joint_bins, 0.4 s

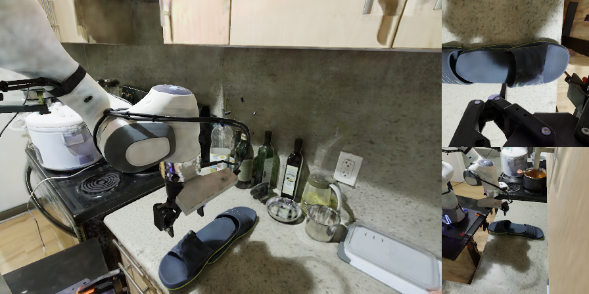R joints 9 -19 -11 -163 -1 148 -98, 377 9 165, 8 5 -100, -99 -11 -9, 87. Camera 178 -373 574, 57 72 -41, 79 -61 3

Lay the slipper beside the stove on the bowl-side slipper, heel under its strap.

done
